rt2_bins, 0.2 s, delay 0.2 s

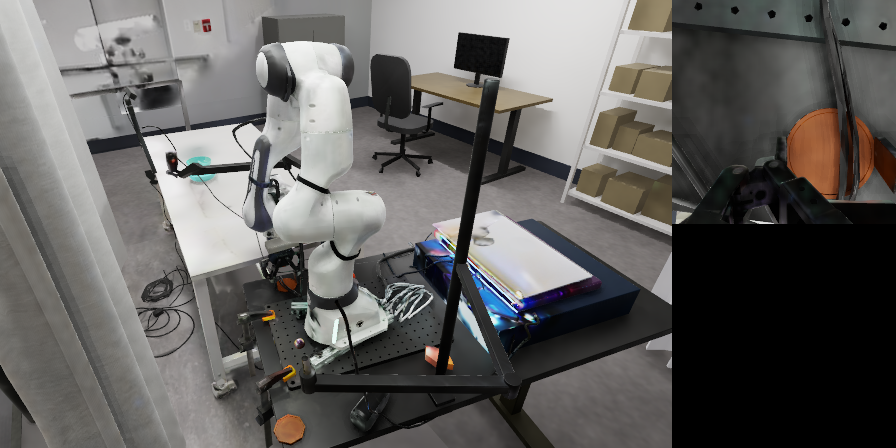R 243 67 9, -27 -4 -96, -12 99 0, 65. Camera -766 255 836, 81 -28 -51, -33 -94 0

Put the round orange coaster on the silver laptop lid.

0 128 128 128 128 128 128 181
